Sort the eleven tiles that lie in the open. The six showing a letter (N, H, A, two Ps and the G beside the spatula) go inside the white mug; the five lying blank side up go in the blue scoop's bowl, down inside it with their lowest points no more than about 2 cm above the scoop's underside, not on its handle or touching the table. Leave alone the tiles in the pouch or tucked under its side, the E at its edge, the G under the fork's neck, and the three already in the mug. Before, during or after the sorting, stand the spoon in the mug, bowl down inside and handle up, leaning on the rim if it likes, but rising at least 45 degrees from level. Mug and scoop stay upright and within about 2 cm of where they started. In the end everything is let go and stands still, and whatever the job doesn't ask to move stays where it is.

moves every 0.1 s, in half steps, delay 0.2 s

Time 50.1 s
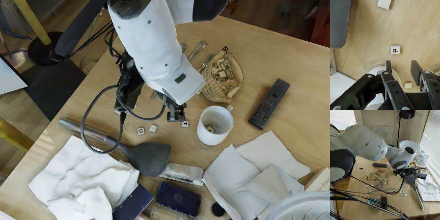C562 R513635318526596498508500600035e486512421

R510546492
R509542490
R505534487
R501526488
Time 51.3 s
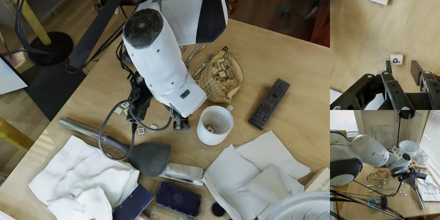C562 R518649319529596499508499600035e486520417

R494514490498498508500
R492510490498498508500
R492508490500498508500
R492506492500498506500
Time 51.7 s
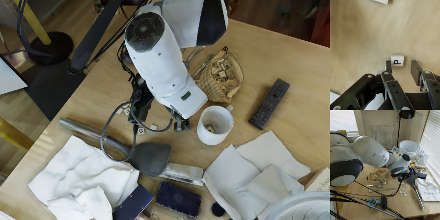C562 R518650319529596498508499600035e486521417

R490504491500498506500
R489504493500500506500
R491506494500500506500
R495504497
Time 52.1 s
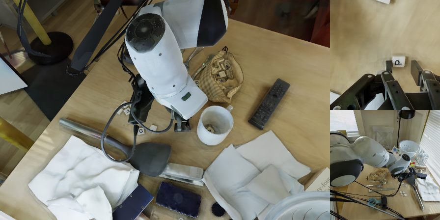C562 R518651318528596498508500600035e487521416

hold
hold
R499502504
R499500504
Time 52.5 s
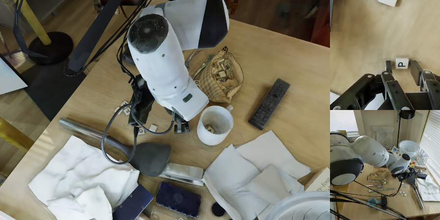C562 R518651317526597497506501600035e488522416

R499500504
R499500504502500500466
R499500504502500500466
R500500506502500500469
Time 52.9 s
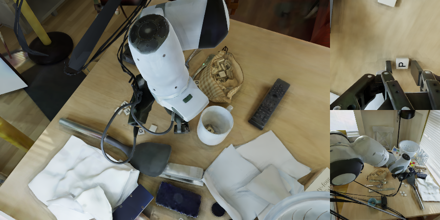C562 R517651317526597498507501600033e488522416

R500500506502500500479
R500502506502500500484
R500502506502500500484
R501502504500500500484
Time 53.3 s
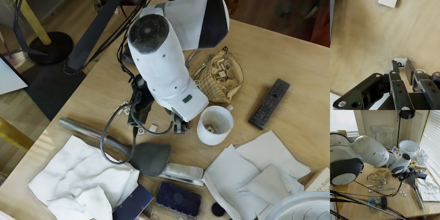C562 R517651317525597498508500600017e488521416

R501502504
R501502504
R501502504
R501502504
R499488506
R494474507
R487448509
R481424512
R472390511
R465366514
R474364514500510498490
R486372515502522499490
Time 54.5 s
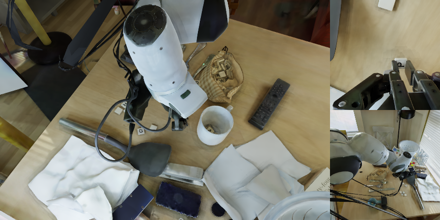C562 R515644317524597499508500600017e488518418

R505396512504536501490
R521414507506546501490
R533432500506552501490
R538444495505554503490
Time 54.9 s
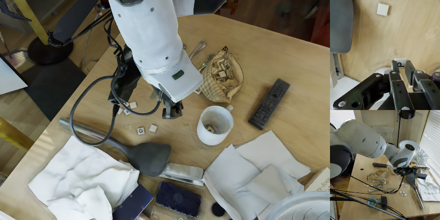C562 R511629317521598498518498598017e488509423

R542452490505554503490
R545456487505556503490
R546458481505556503490
R545458477503556503490
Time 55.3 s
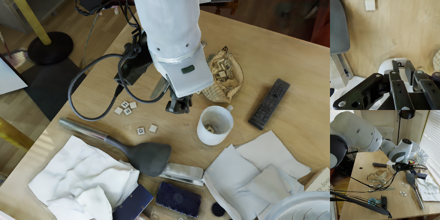C562 R516624317517599496543496590017e493505424

R546458473503556503490
R545460470505556503490
R545462470505556503490
R545466468505556503490
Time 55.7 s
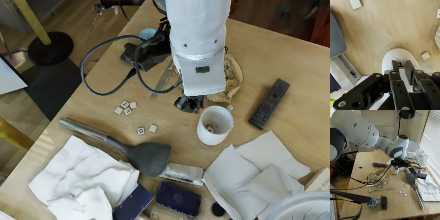C562 R522622315511599495567496574017e500505424

R548478465505554503490
R548490465505554505490
R542508465505554505490
R537522468505554505490
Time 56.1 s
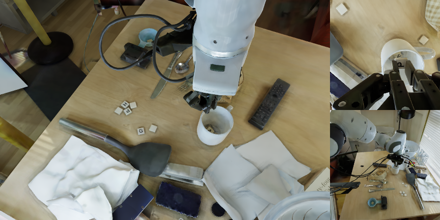C562 R528618313506600496585497552017e506506424

R526534472505554505490
R517540475505554505490
R509546480503544503490
R509546482502534500490
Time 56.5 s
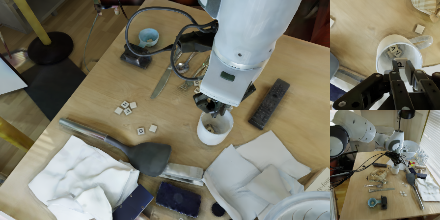C562 R533622311501600499596499527017e512511421

R508536484502522499490
R510528484500514498490
R510522484499508496490
R512516486497504495490
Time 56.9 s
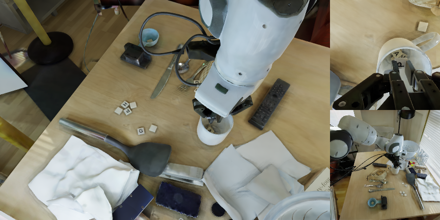C562 R532630311498600501599502511017e514516419

R512514486497502495490
R513508483495502495490
R513508481495500495490
R513508481495500495490
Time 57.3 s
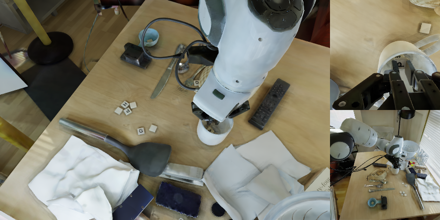C562 R532634312497600502600503509017e515518417

R513512481495500495490
R513510481495500495490
R514504479493500494490
R514500479493500494490
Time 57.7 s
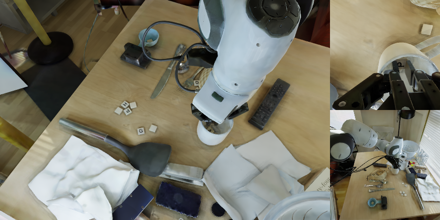C562 R532636312497600503600503509017e515519417

R514496479493500494490
R513494481495500495490
R513494481495500495490
R512496485495500495490
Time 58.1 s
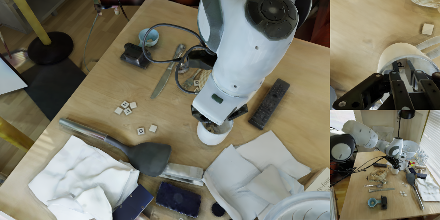C562 R532637312497600502600503509017e515520417

R511498490497500495490
R505500495
hold
hold
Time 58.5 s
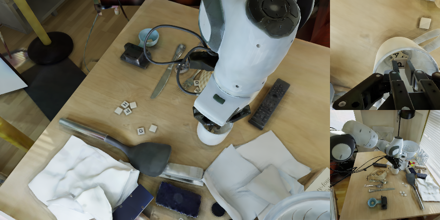C562 R533636310498600500600502508017e515521417

hold
hold
hold
hold
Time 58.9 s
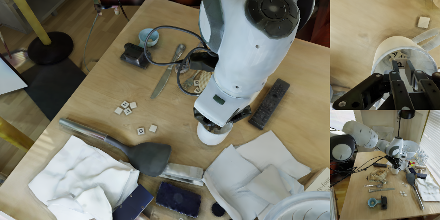C562 R534636309499600500600501508017e515521416

hold
hold
hold
R500500502500502498514
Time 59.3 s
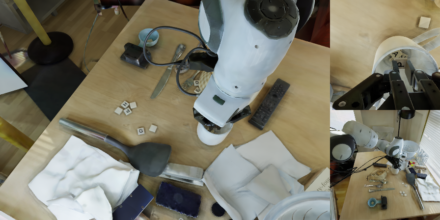C562 R534636309499600500600501509017e515521416

R500500502500502498508
R500500502500500500508
hold
hold
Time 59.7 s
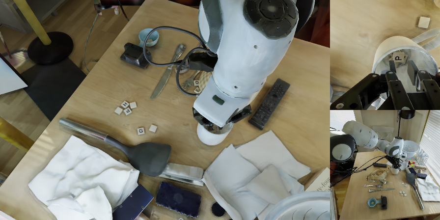C562 R534636309500600500600500508025e515521416

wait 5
R500476500500514500500
R502452500500526500500
R500422502500542500500
R499398504502552500500
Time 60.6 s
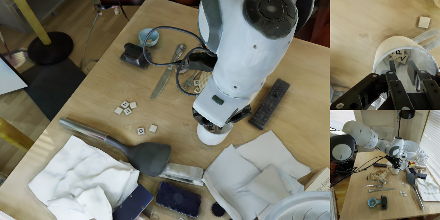C562 R534636309500600500600500507024e515520417

R482392512504558501500
R469396517504560501500
R443436521504562501500
R423474526506562500500
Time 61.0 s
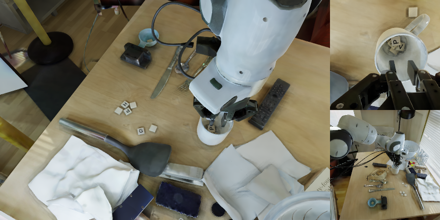C562 R532624307500600498599500485024e515516419

R410510531506562500512
R408530530506562500512
R438524525504546499508
R442522518502546499500
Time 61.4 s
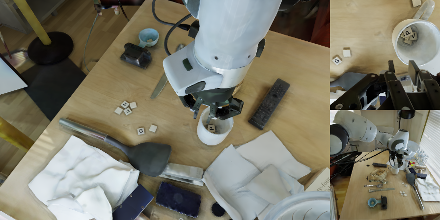C562 R521620308499600499591500458032e513512421

R441524514500550498500
R456518511500540498500
R446524511498544500500
R438528509498548500500
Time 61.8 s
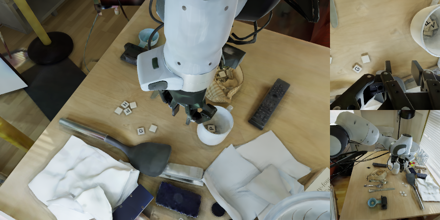C562 R511624310499600501580501440036e510512420

R453524507500540500500
R445528506500544498500
R437532504500548498500
R452524502499540498500
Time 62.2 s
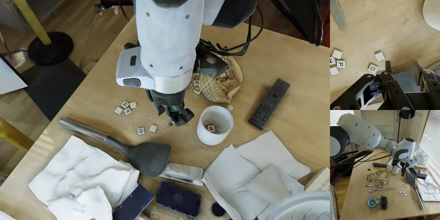C562 R502627311499600501568501426036e508512420

R446534503498544500500
R443542504498548500500
R460534504500540500500
R464546503500540500500
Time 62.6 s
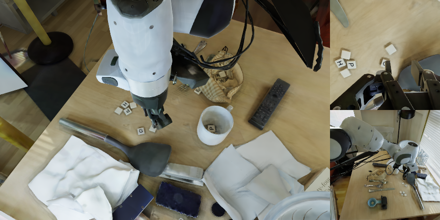C562 R492631312499600500552501415036e506514419

R471552501500542500500
R480546497500536500500
R486548497500530500500
R492544492499524498500
